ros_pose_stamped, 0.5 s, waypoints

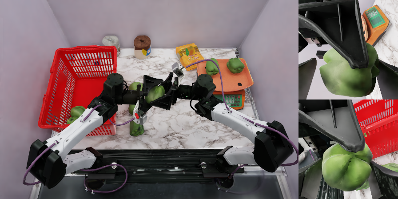R 227 25 304, 10 99 7, 92 -6 -38, 77. L 236 8 310, 2 -99 -14, -27 13 -95, 103. Camera -159 45 959, 49 0 -87, 0 -100 0
right_pose: {position: {x: 0.2273, y: 0.0253, z: 0.3044}, orientation: {x: -0.584, y: -0.353, z: -0.437, w: 0.586}}
right_gripper: {position: 0.0768}
left_pose: {position: {x: 0.2360, y: 0.0081, z: 0.3098}, orientation: {x: 0.108, y: -0.746, z: 0.652, w: 0.083}}
left_gripper: {position: 0.1033}

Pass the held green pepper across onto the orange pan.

right_pose: {position: {x: 0.2337, y: -0.0306, z: 0.2933}, orientation: {x: -0.615, y: -0.334, z: -0.441, w: 0.561}}
right_gripper: {position: 0.0360}
left_pose: {position: {x: 0.2383, y: 0.1075, z: 0.3267}, orientation: {x: 0.333, y: -0.714, z: 0.606, w: 0.110}}
left_gripper: {position: 0.1036}
